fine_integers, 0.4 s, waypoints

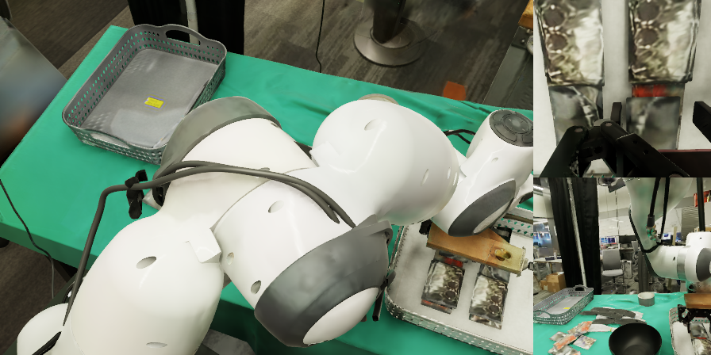R 575 -238 49, 1 -6 -100, -23 97 -6, 65. Camera 10 -227 961, 45 32 -83, 58 -82 0
57519,-23835,4890,-3638,31148,-908,6450

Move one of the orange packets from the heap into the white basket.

56674,-21537,12942,-3787,31111,-911,7045
